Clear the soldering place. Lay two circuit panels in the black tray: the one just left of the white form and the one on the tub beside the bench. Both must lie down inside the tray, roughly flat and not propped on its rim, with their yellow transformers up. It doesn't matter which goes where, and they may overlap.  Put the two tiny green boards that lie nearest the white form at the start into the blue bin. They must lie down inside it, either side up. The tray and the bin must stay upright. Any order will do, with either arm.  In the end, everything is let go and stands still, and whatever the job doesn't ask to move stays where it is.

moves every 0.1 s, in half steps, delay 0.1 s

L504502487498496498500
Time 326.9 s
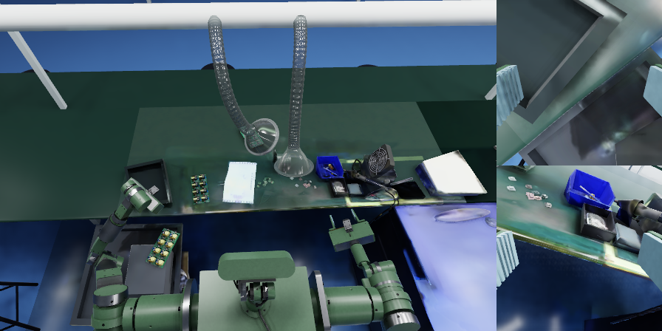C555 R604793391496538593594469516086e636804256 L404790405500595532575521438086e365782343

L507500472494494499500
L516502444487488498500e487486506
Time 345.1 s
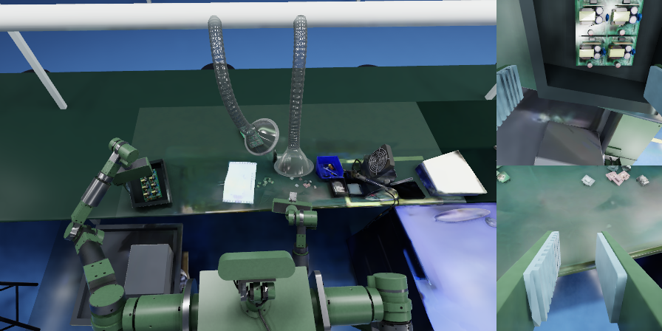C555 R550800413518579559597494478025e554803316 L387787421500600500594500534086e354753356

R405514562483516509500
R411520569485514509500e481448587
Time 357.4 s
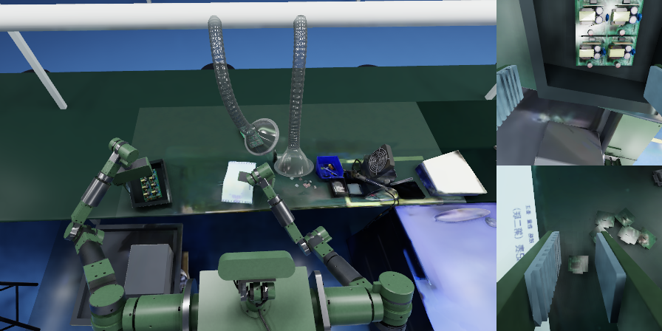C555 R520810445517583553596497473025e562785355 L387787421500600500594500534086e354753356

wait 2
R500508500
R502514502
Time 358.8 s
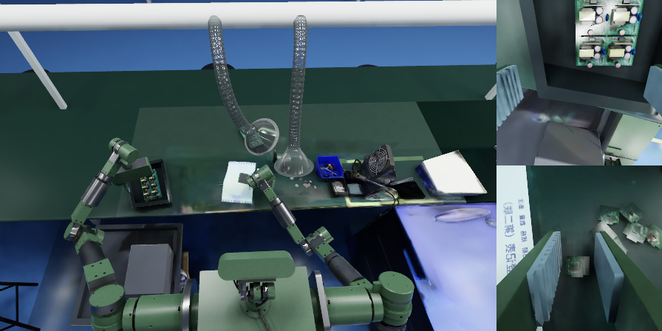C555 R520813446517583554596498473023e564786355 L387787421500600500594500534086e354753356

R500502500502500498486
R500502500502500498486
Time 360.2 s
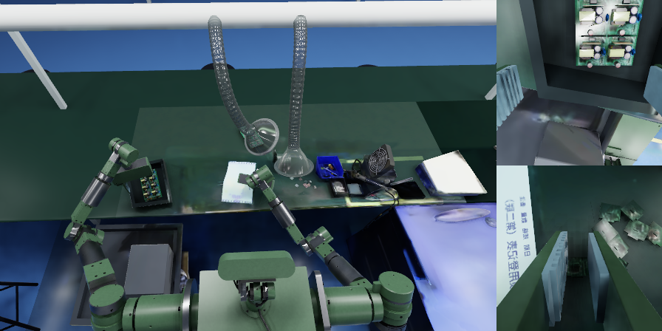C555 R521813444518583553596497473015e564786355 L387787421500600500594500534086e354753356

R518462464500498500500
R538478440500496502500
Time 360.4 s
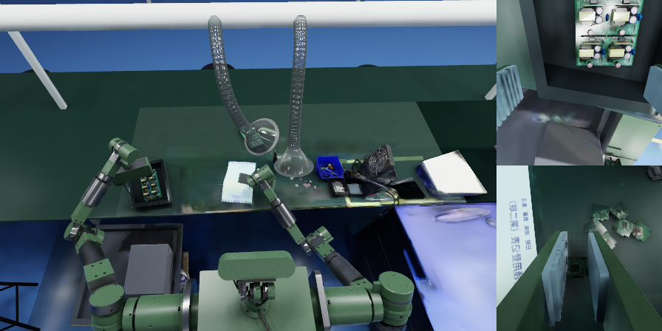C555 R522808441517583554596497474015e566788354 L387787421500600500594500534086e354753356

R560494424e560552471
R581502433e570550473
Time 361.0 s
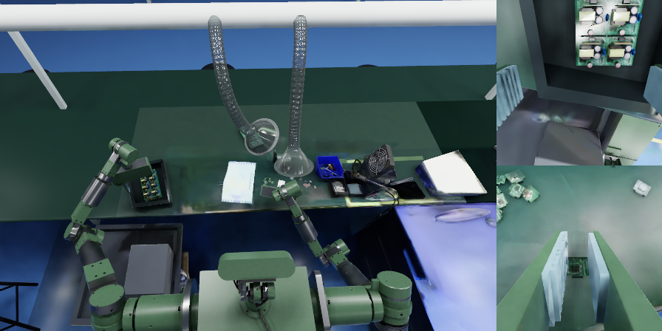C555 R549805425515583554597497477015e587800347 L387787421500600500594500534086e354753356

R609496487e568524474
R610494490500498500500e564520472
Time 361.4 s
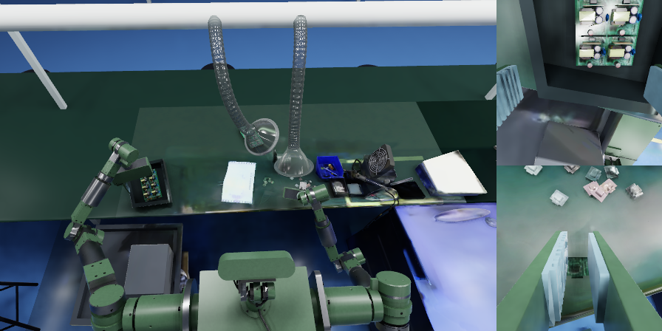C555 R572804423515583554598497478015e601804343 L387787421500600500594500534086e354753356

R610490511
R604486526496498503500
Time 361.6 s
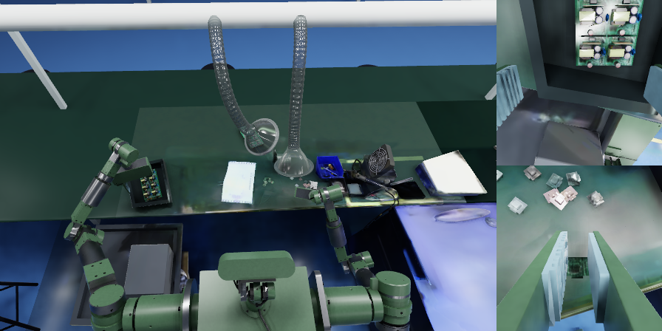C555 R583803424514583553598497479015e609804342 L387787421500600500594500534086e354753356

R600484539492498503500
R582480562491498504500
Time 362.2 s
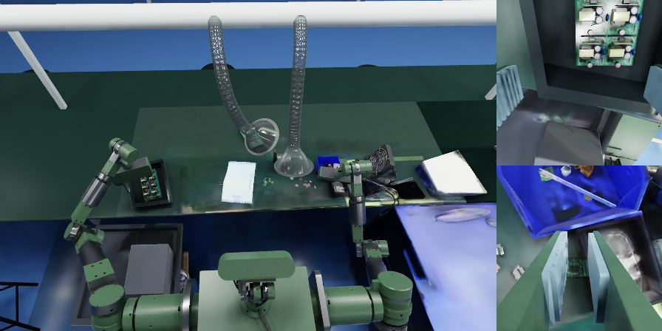C555 R604799446509591541598498482015e618789359 L387787421500600500594500534086e354753356

R513480597485498505500e475420578
R509510572491500504500e476450547
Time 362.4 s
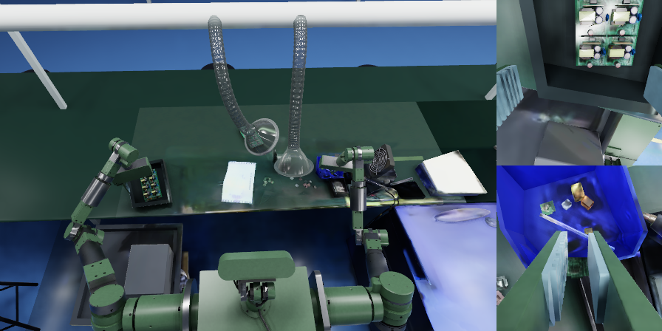C555 R606797456507593535599499483015e616782366 L387787421500600500594500534086e354753356

R505540548494500503500
R504556520
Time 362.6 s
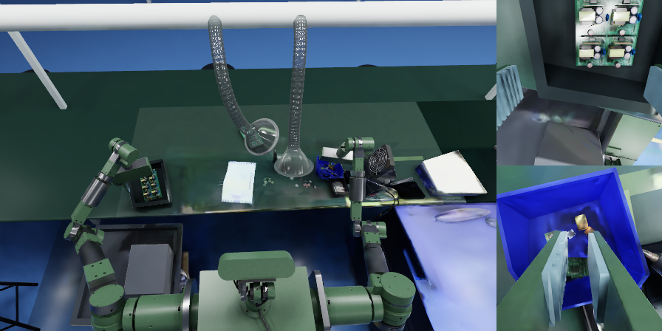C555 R607801461505594533599501483015e615779369 L387787421500600500594500534086e354753356

R501552506
R500538500
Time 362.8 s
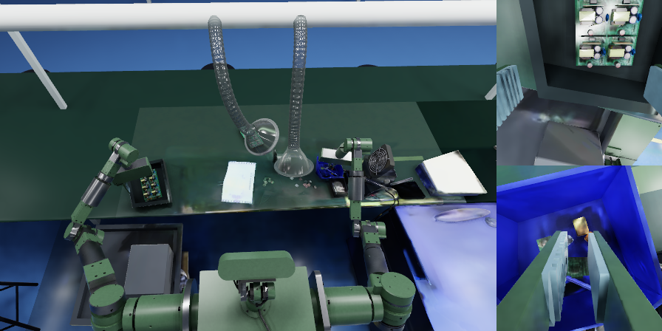C555 R607806462505594533599501483015e614780368 L387787421500600500594500534086e354753356

R498528498
R498512500
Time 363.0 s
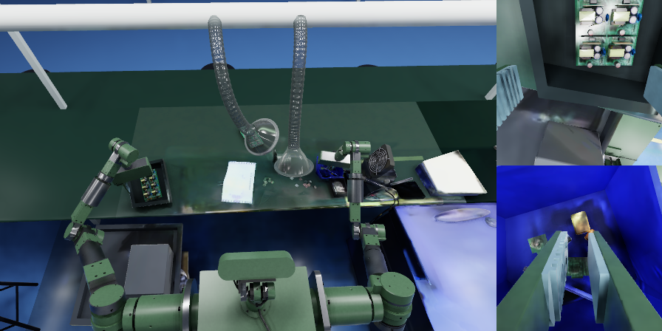C555 R607809462505594533599501483015e614781367 L387787421500600500594500534086e354753356

hold
hold
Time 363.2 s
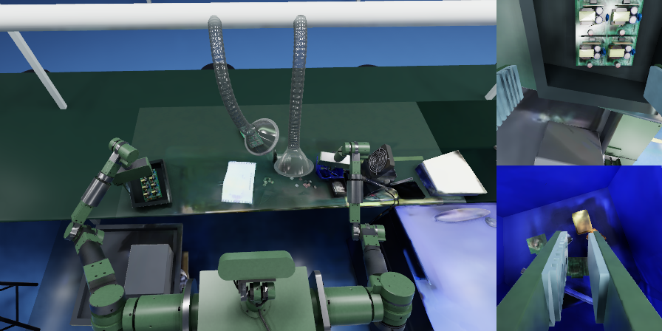C555 R607810462505594533599500483015e614782366 L387787421500600500594500534086e354753356

hold
R500500500500500500514
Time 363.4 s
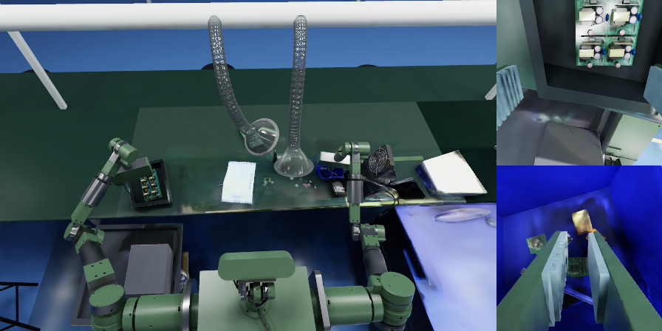C555 R607810462505594533599500483015e614782366 L387787421500600500594500534086e354753356

R500500500500500500510
hold
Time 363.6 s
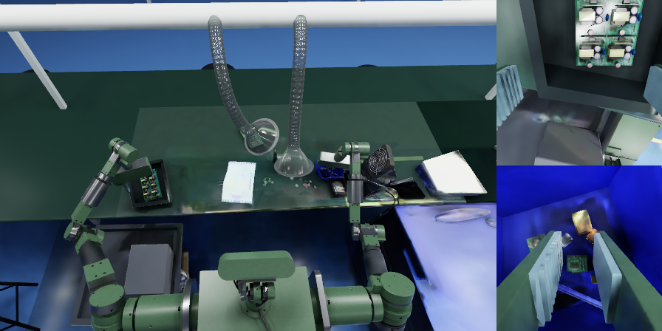C555 R607810462505594533599500483026e614782366 L387787421500600500594500534086e354753356

hold
hold
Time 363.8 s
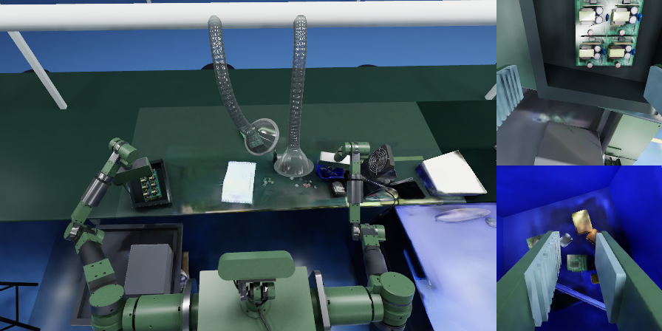C555 R607810462505594533599500483025e614782366 L387787421500600500594500534086e354753356

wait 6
R500484500
R500468500
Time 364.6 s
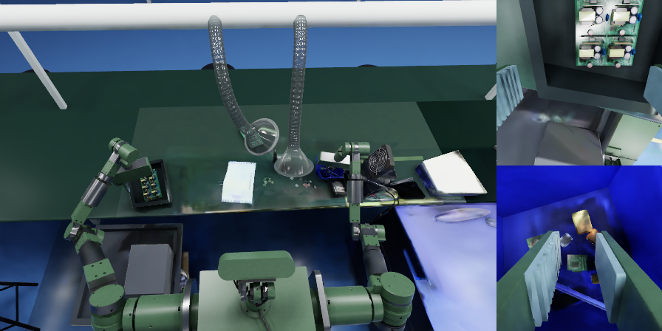C555 R607809462505594533599501483025e614781367 L387787421500600500594500534086e354753356

R499440496
R500418490
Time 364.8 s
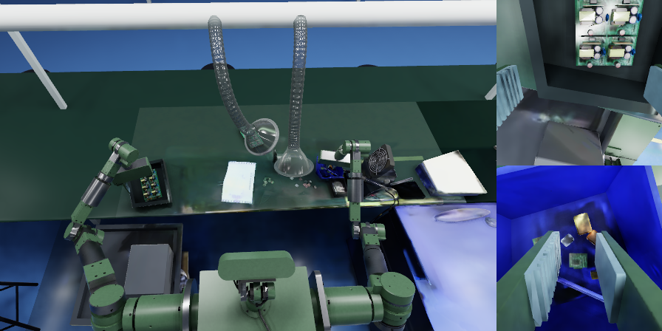C555 R606804462505594533599501483025e614779369 L387787421500600500594500534086e354753356

R499430460
R496452432
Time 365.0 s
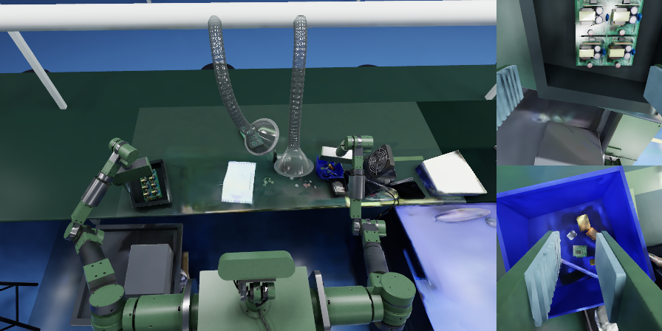C555 R606794459506594534599500484025e615778369 L387787421500600500594500534086e354753356

R497478440
R499490458
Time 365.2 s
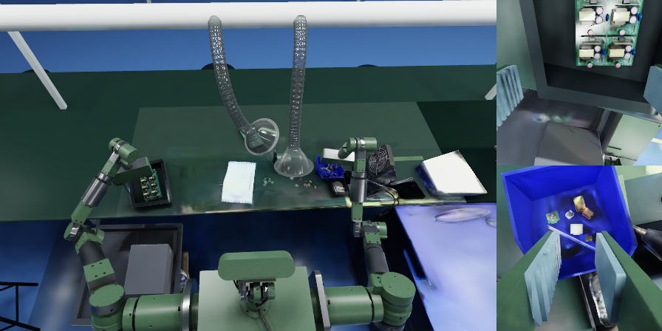C555 R606792451506594533599500484025e616780368 L387787421500600500594500534086e354753356

R500498478e492512491
R501500494e491506497
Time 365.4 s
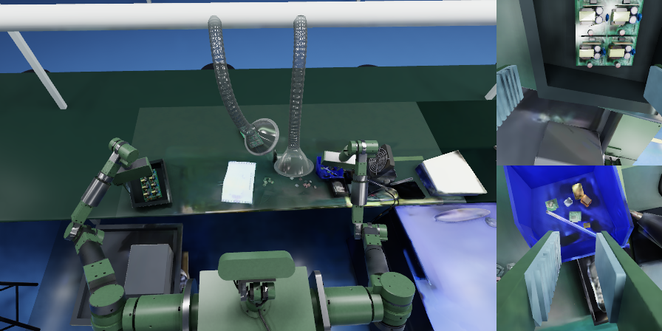C555 R606791449506594533599500483025e616781367 L387787421500600500594500534086e354753356

hold
hold
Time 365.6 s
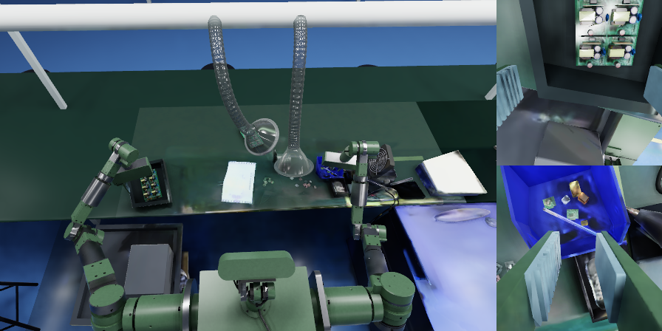C555 R606791449506594533599500483025e615781367 L387787421500600500594500534086e354753356

hold
hold
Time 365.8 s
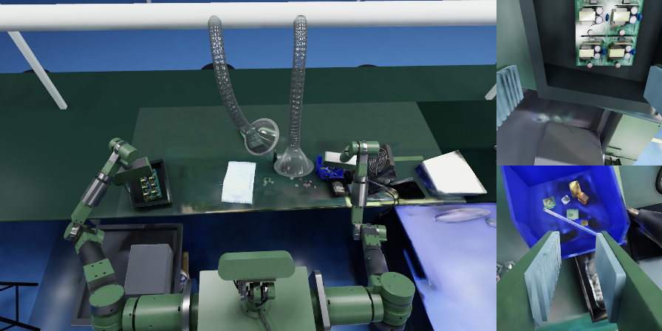C555 R606791449506594533599500483025e615781367 L387787421500600500594500534086e354753356

hold
hold
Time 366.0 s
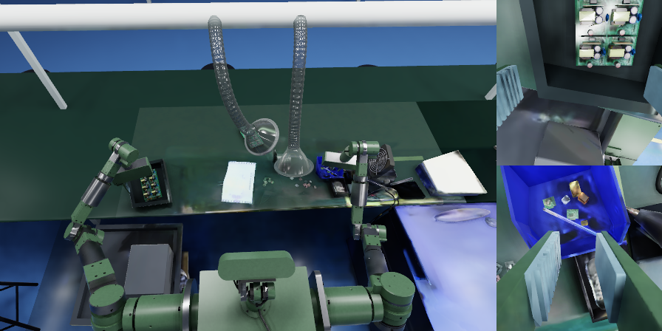C555 R606791449506594533599500483025e615781367 L387787421500600500594500534086e354753356

hold
hold
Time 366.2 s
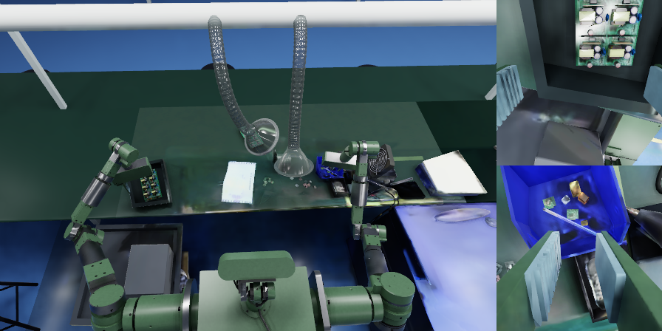C555 R606791449506594533599500483025e615781367 L387787421500600500594500534086e354753356

hold
hold
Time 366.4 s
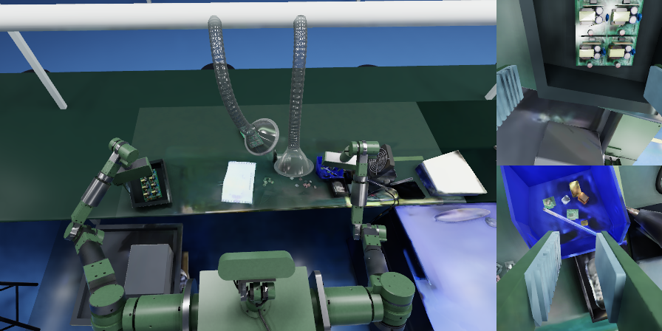C555 R606791449506594533599500483025e615781367 L387787421500600500594500534086e354753356

hold
hold
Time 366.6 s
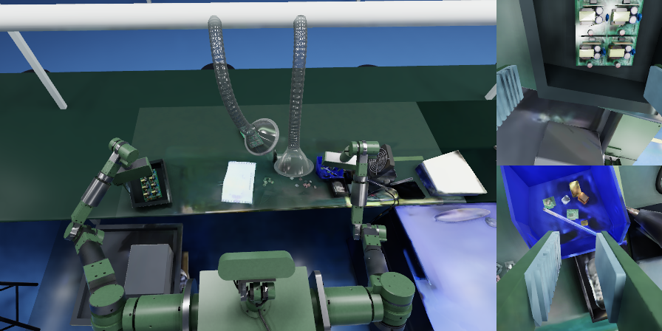C555 R606791449506594533599500483025e615781367 L387787421500600500594500534086e354753356

hold
hold
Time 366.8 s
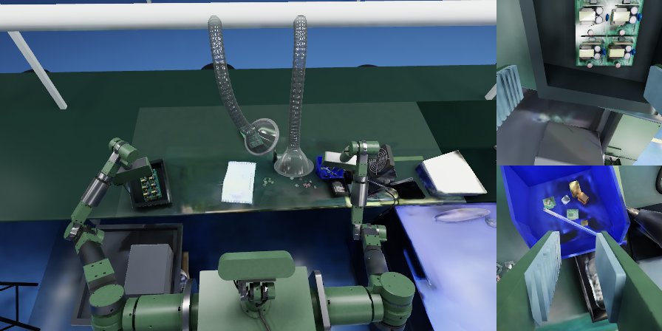C555 R606791449506594533599500483025e615781367 L387787421500600500594500534086e354753356

done
